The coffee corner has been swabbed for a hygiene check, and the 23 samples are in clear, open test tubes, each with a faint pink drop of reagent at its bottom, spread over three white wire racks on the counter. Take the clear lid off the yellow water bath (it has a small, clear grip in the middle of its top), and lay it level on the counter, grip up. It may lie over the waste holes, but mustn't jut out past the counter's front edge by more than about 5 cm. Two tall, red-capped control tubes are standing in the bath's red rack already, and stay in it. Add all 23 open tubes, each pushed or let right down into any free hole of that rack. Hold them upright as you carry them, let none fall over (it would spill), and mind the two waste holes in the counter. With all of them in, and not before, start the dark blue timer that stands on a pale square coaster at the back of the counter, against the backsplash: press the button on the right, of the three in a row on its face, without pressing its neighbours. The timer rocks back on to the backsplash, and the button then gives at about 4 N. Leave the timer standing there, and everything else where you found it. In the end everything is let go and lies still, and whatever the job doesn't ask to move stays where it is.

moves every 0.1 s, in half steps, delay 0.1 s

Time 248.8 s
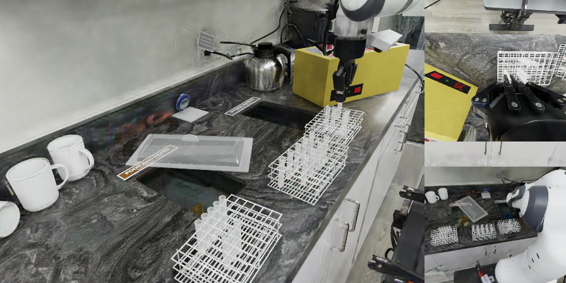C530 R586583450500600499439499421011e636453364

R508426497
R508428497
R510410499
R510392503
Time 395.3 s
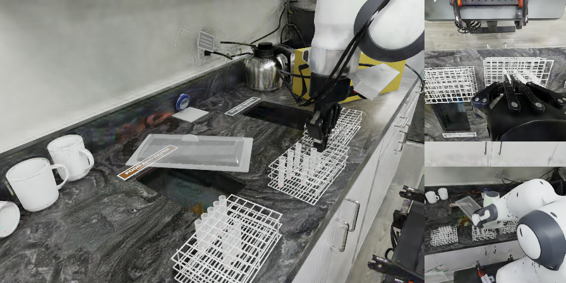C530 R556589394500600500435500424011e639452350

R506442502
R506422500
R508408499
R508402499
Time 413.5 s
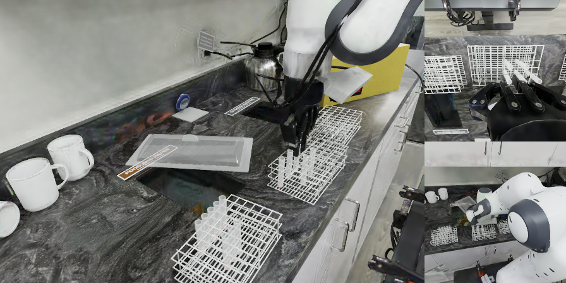C530 R543590393500600500435500424026e629453355

hold
hold
hold
R502500498500500498473
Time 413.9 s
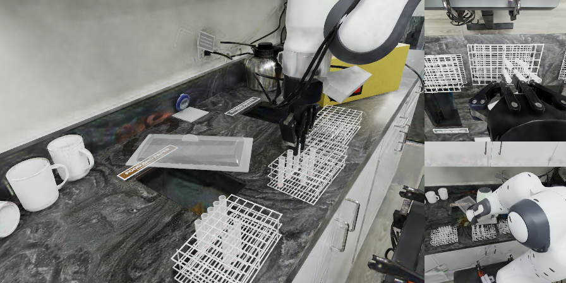C530 R543590394500600500436500424026e629453355

R502500498500500498473
R502500498500500500477
R502500498500500500486
R502500500500500500488
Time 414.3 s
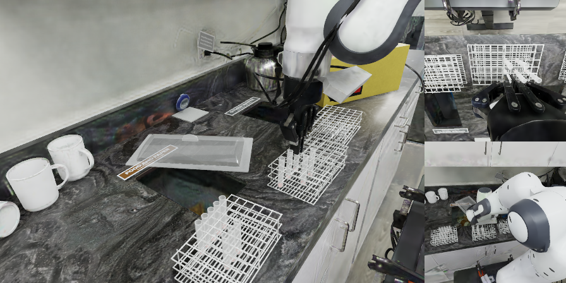C530 R543590394500600500436500423011e629453355

R502500500500500500488
R502500500500500500488
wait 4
R504480500
R506462502
R506442502
R504424502
R504416500
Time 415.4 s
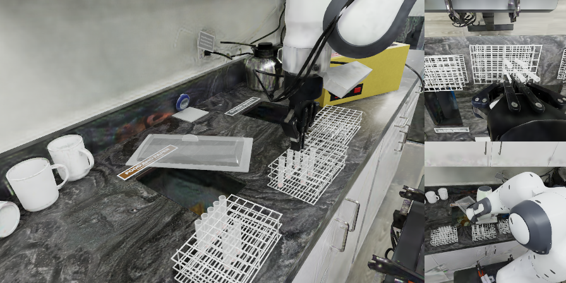C530 R543587394501600500436500423011e631453354

R504414498
R504414498
R504416496
R506394502
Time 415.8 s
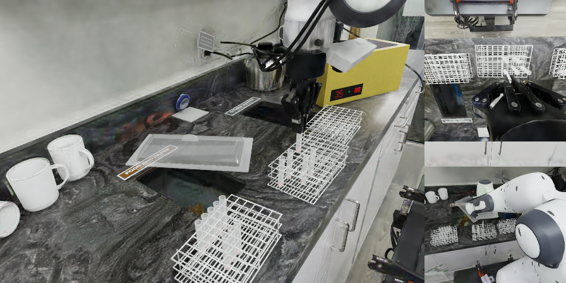C530 R543576394501600500436501423011e638452350

R508374505
R536378547498508502490
R563390588500516504490
R588420626500522504490
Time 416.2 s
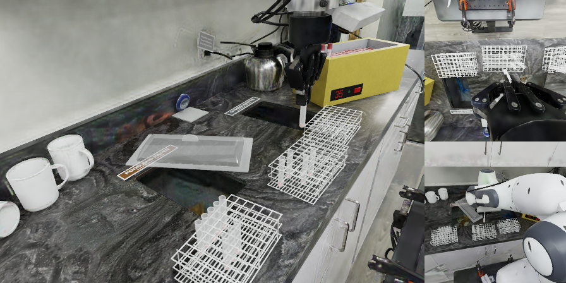C530 R546560398501600500434501425011e645452347

R601442645500524502490
R603456649500526500490
R601460649500526500490
R597460647500522500490
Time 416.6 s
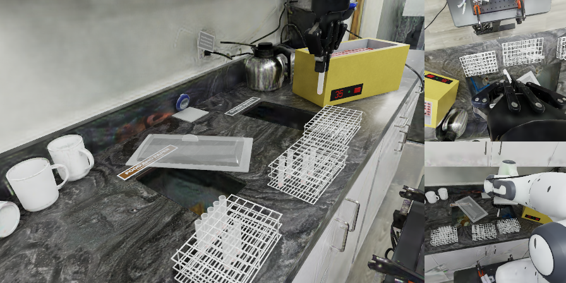C530 R561551420501600500425500434011e650452345

R593462649500518500490
R591464652500512500490
R588466656500510498490
R588468660500508498490
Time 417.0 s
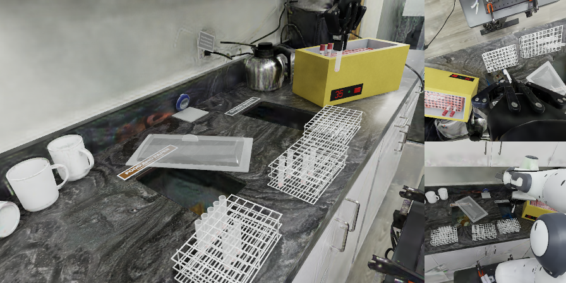C530 R578545442499600500418499442011e650452348

R586468662500508498490
R587472666500508496490
R587476666500508496490
R585482668498510498490
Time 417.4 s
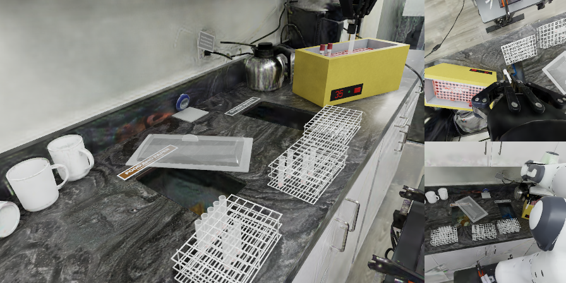C530 R595540465499600501415500447011e645452357

R581488670498514498490
R579494673498516500490
R579498677498516500490
R577500675498516500490
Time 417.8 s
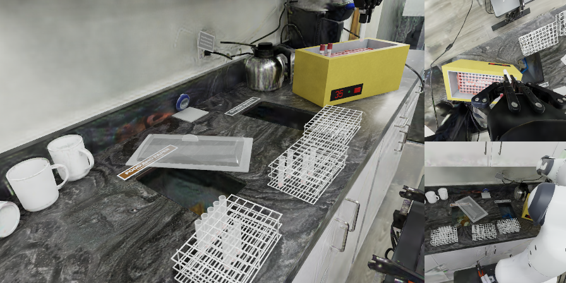C530 R611537488500600501412501453011e638455371

R575500673498514500490
R559522652498512500490
R544542631498510500490
R519562593
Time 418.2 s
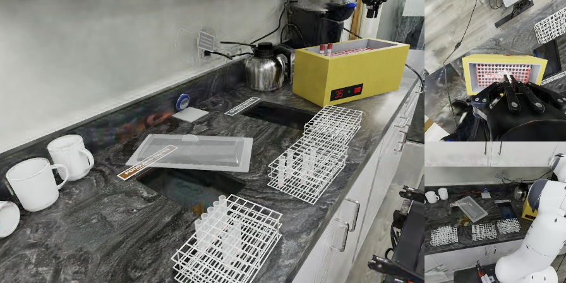C530 R625538509501600500408500461011e632462388

R501572562
R489562539
R484550529
R484534523506500504490
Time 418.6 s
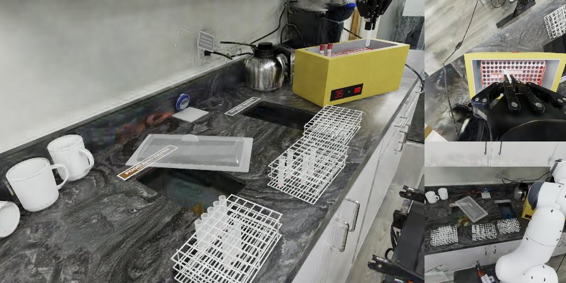C530 R628549515502600497407501463011e629468398

R486526521506500506490
R485522517506500506490
R485522513506500506490
R487520513506500506490
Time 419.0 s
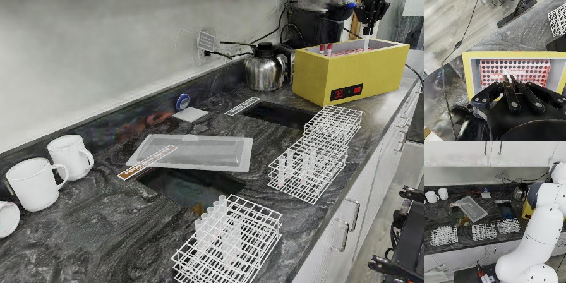C530 R628553517503600497407502463011e628470399

R485518511506500506490
R485512511506500506490
R485510509506500506490
R483508509504500506490
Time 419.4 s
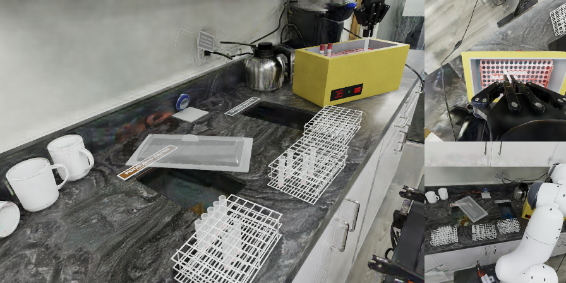C530 R629554517503600497407502462011e628470399

R483506509504500506490
R484506507504500506490
R490504505
R494502502
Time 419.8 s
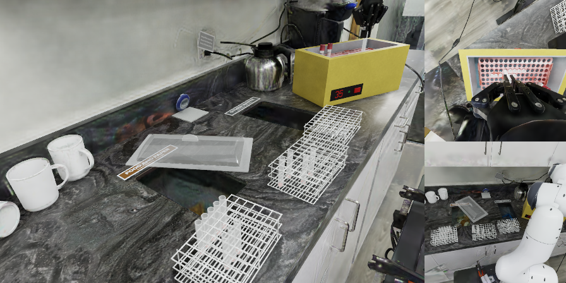C530 R627555518501600499407501463011e628470399

hold
hold
hold
hold
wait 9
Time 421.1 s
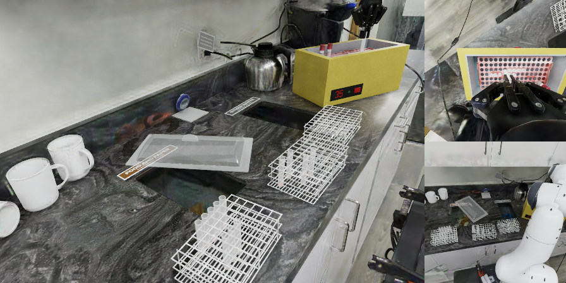C530 R626555519500600500407500463011e628470399

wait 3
R500504498
R500506500
R500508500
R500512500
R500514500
R500516502
R500518502
R500520504
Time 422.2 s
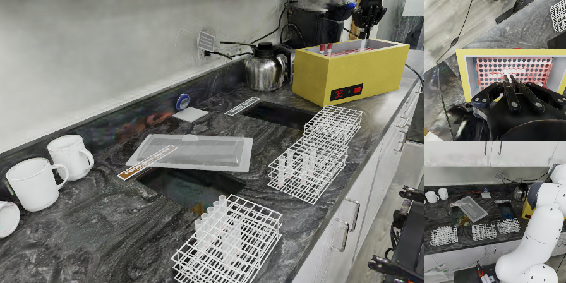C530 R626556518500600499407500462011e628470399

R500524506
R500526506
R502522506
R500526506
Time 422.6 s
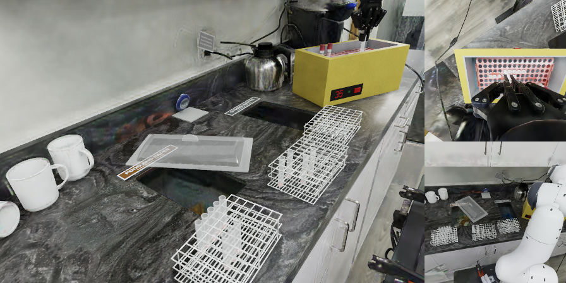C530 R626558518500600500407500463011e628470399

R500528506
R500528506
R500530506
R500532506
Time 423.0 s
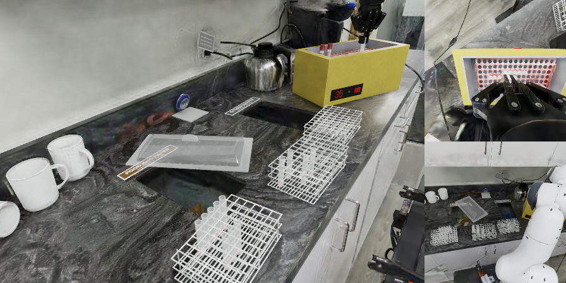C530 R626560518500600500407499463011e628470399

R500532506
R500532506
R500532506
R501530508
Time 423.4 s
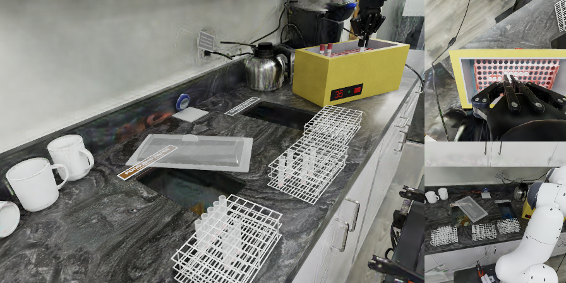C530 R626563517500600500407499463011e628470400

R501530508
R501532508
R503530508
R503526508
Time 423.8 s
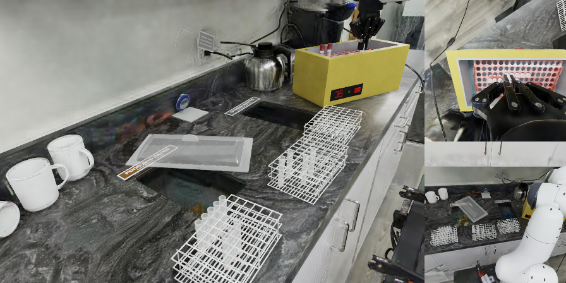C530 R626565517500600500407499463011e628470400

R503520510
R503516510
R503514510
R503512510
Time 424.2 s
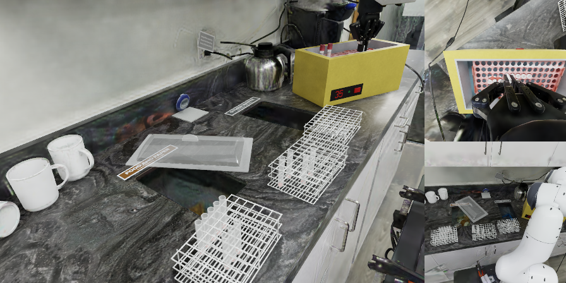C530 R626567517499600499407499463011e627471401

R503512510
R501512510
R501508508
R500504506
R500498506
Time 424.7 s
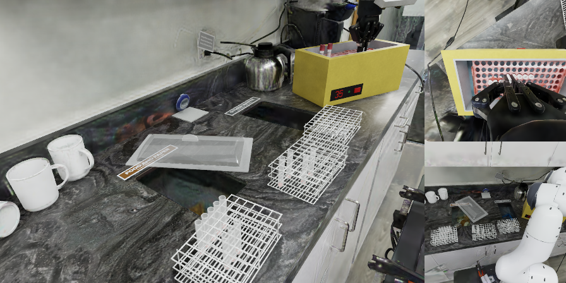C530 R626568518500600500407500463011e627471401

R500498504
R500498504
R500498504
R500498504
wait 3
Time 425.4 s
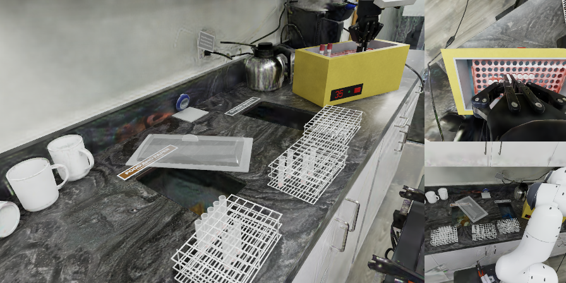C530 R626568518500600500407500462011e627472402

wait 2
R502498496
R502498496
R502498496
R502498496
R502498496
R502498496498500498515
R500500496500500498515
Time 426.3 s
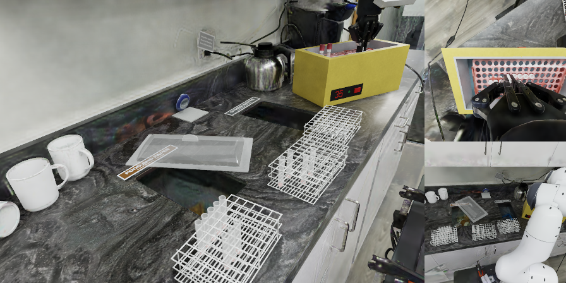C530 R626568519500600500407500463011e627472402

R500500498500500498515
R500500498500500498507
hold
hold
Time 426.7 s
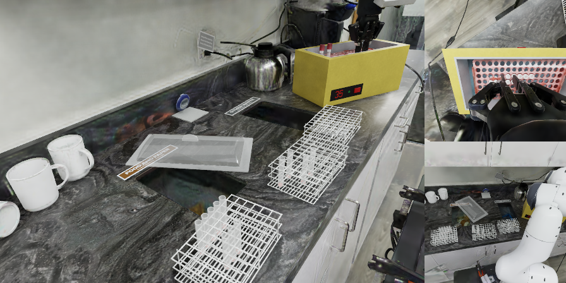C530 R626568519500600500407500463027e627472402

hold
hold
hold
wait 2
R502476498
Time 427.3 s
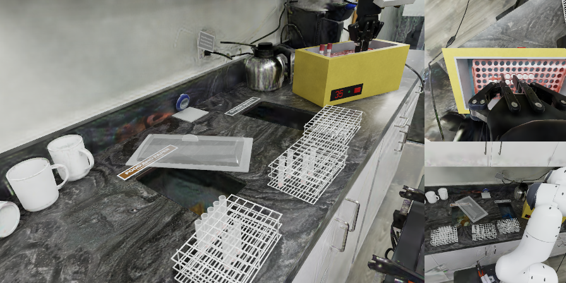C530 R626568518501600500407500462027e627472402

R500452498
R489408481
R475372462500500502500
R447384414500494502500
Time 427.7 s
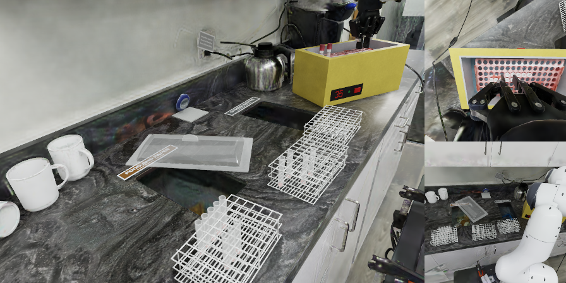C530 R626562518502600499408501461027e627470400

R426412373500488504500
R410450340500486504500
R404480317500486504500
R401494307502484506500
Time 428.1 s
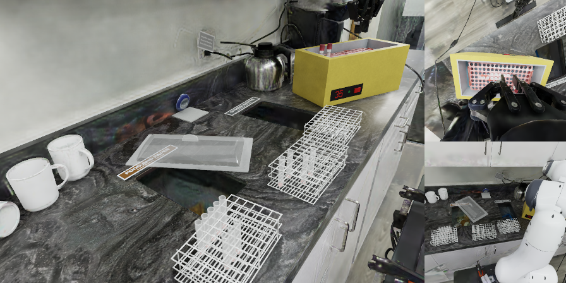C530 R616549505503600498410502456027e629462387

R401500307505484508500
R401506307505482508500
R404510309507480508500
R406520312507476508500
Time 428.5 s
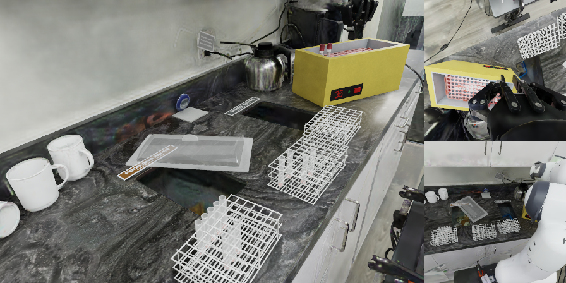C530 R602548480503600497415501448027e636455370

R408528316506476506500
R410532320506476506500
R413534324508476505500
R413534326508476505500
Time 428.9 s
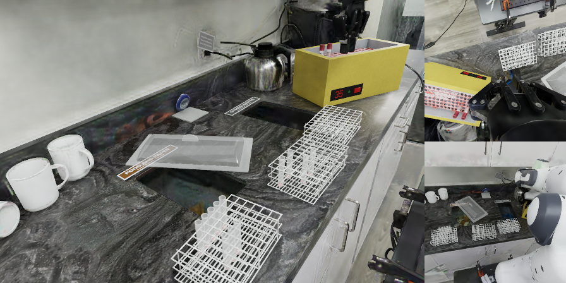C530 R587552454503600496422500437027e644452357

R415534328508478505500
R417534330508482505500
R417534332508488505500
R415534332507492508500
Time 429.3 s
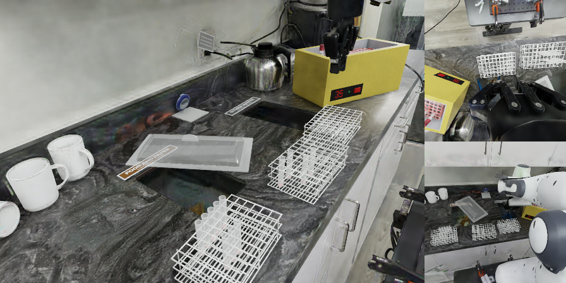C530 R573558429504600498431501428027e649452349

R413534332505494508500
R416532340503496508500
R420532347503496508500
R432542373503498508500
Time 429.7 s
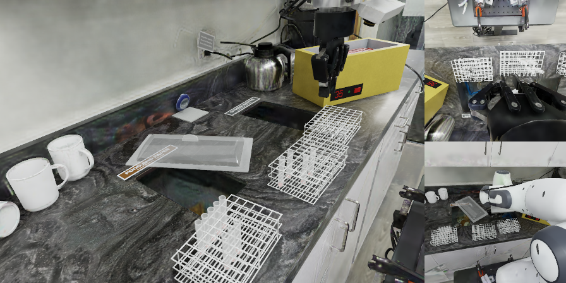C530 R559563405504600499435501424027e651452345

R444552394503498508500
R463564431502502506500
R477572458500504504500
R486568479500504504500
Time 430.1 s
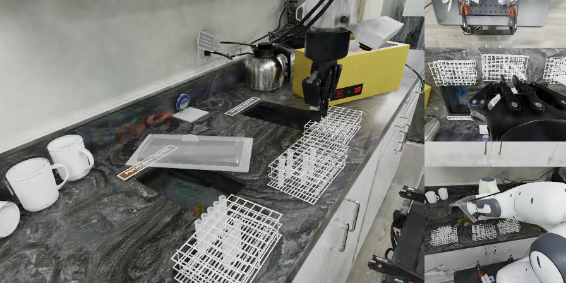C530 R551569390502600500437502422027e649452344

R489562489498504504500
R491550491498504504500
R493540490500504504500
R493532490500504506500
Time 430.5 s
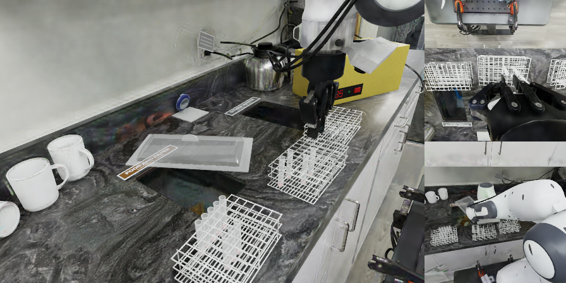C530 R551577389503600500437502422027e644452347

R493526490500504506500
R495520490500504506500
R495518490500504504500
R495514490500504504500
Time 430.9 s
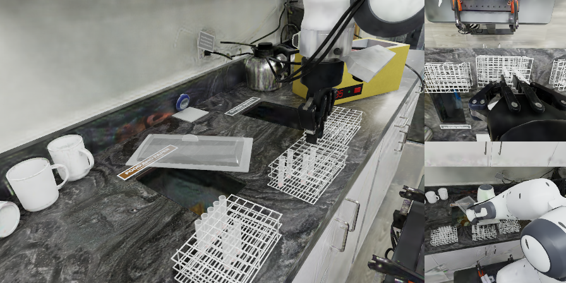C530 R550580389502600500437501422027e642452348

R495510490500504504500
R495508492500504506500
R495508492500504506500
R498506494
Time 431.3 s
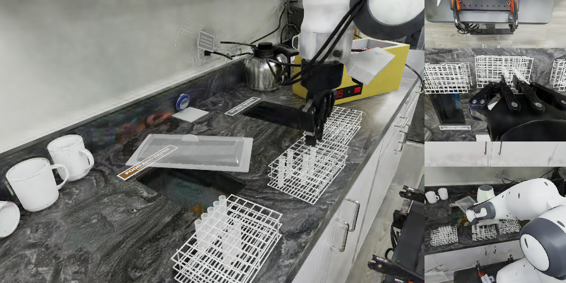C530 R550581388502600500437501422027e641452348

R500504496
hold
R502498504
R502498504
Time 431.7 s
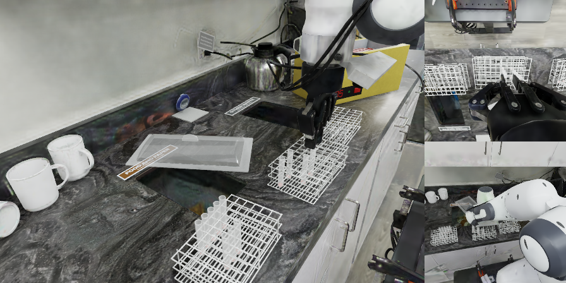C530 R549582387500600500436500423027e641452348

R502498502
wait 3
R502506502
R502516502
R502526502
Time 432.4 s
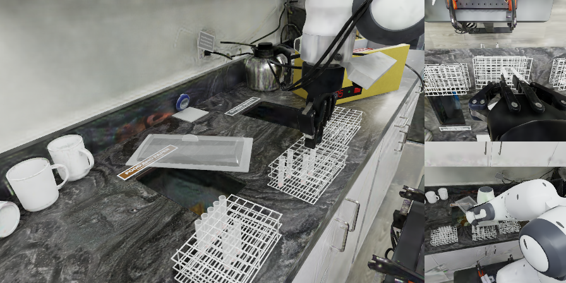C530 R550582388500600500436500423027e641452348

R502534502
R500538502
R498540502
R496534502
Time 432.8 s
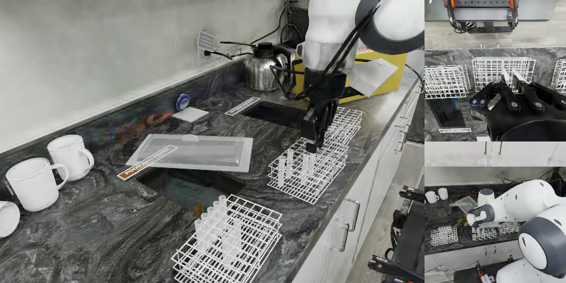C530 R551585388499600500435500424027e640452348

R494530502
R494520502
R494514502
R496510502
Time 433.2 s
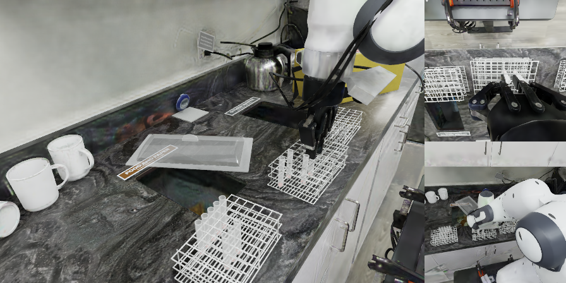C530 R551589388499600500435500424027e637452350

R496508504
R496508504
R496506504
R496506502
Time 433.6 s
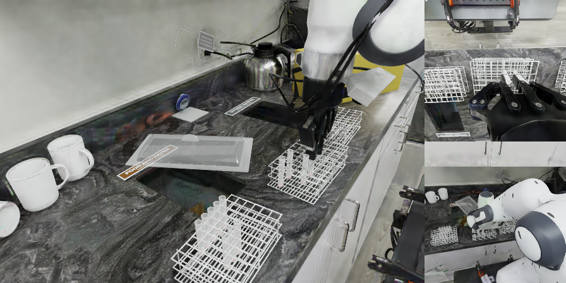C530 R551589388500600500435500424027e637452350

R494502502
R494500504
R494498504
R496498502
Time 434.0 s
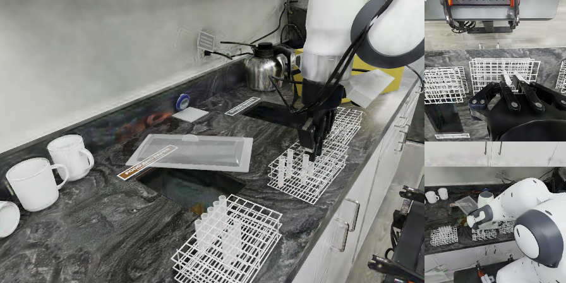C530 R550590388500600500435500424027e636452351

hold
hold
hold
hold
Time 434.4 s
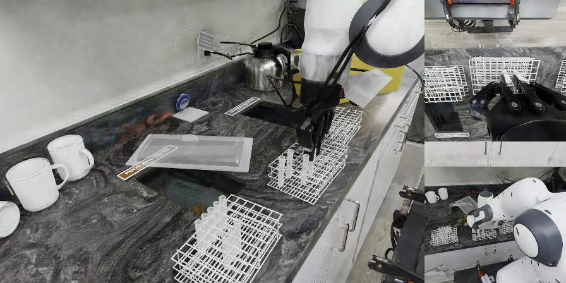C530 R550590388500600500436500423027e635452351

hold
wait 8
R502498500500502498473
R502498500500502500473
R500498500500502500476
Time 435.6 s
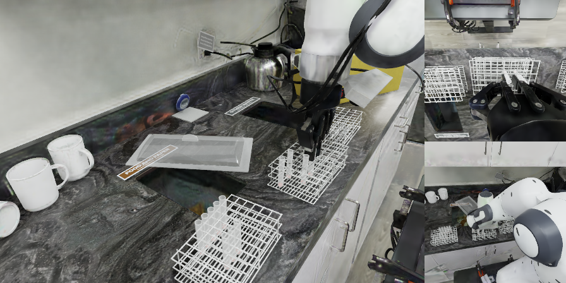C530 R550590388500600500436500423019e635452351

R500498500500502500485
R500498500500502500488
R500498500500502500488
R500498500500502500488
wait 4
R502480498
R502460498
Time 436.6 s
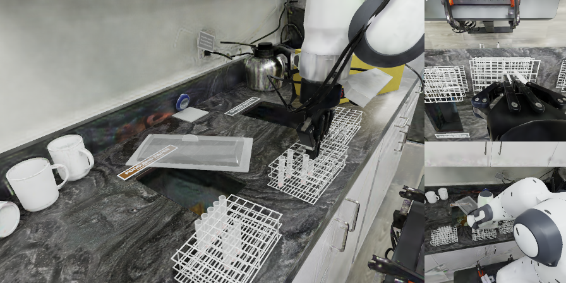C530 R550590388501600500435500424011e636452351

R502440498
R502428498
R504422498
R506422498
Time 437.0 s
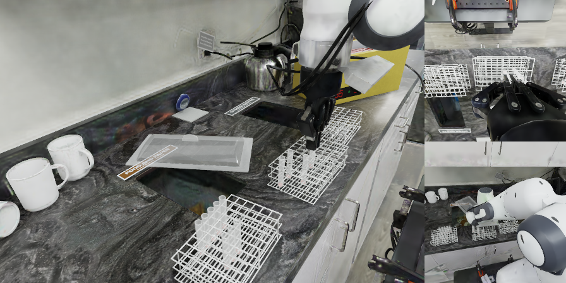C530 R550583388501600500435501424011e640452348

R506422498
R504422498
R506400506
R511378515
